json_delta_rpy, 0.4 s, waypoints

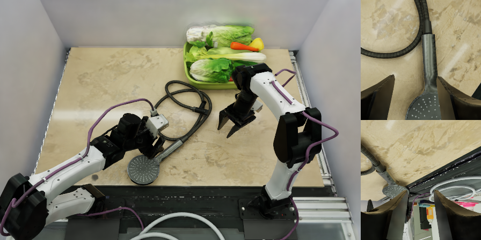R 255 -158 133, -25 20 -95, -76 -65 7, 41. L 223 94 103, 46 -63 -62, -80 -59 1, 63. Camera -155 14 967, 48 -1 -88, 0 -100 1

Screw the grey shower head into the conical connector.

{"right": {"position": {"x": -0.1, "y": 0.0, "z": 0.0}, "rotation": {"roll": 0.0, "pitch": 0.1, "yaw": 0.0}, "grip": 0.48}, "left": {"position": {"x": -1.0, "y": 1.0, "z": -1.1}, "rotation": {"roll": 0.1, "pitch": 0.1, "yaw": 0.1}, "grip": 0.73}}
